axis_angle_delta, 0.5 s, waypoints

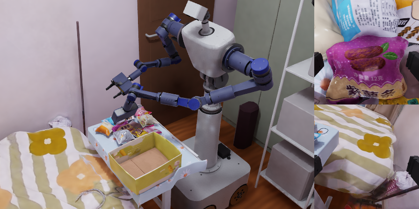R 444 -437 125, 93 -1 -37, 11 -96 28, 82. L 517 -173 84, 2 -50 -87, -100 -5 0, 82. Camera 1245 1294 1315, -46 -68 -56, -83 56 0

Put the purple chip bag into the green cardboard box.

right rotation: 0.59 0.61 -0.53 0.1
left position: -0.1 -0.3 -4.6; rotation: -0.22 -0.52 -0.82 0.8
